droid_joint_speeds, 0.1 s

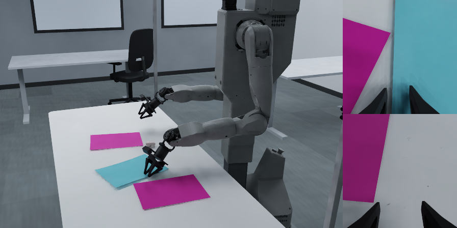R joints 7 -8 8 101 2 -44 1, 580 -198 99, 77 2 -64, 15 -98 15, 50. L joints -4 12 2 -87 37 31 -37, 569 405 18, 60 39 -70, 55 -84 0, 27. Torso joints -206. Base. Camera 626 1896 869, -11 -93 -34, -99 11 0

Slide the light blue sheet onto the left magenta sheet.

[0.00, 0.00, 0.00, 0.00, 0.00, 0.00, 0.00, 0.44, -0.02, 0.00, -0.01, 0.02, -0.01, -0.04, 0.01, 0.69, 0.000, 0.000, 0.000, 0.00]
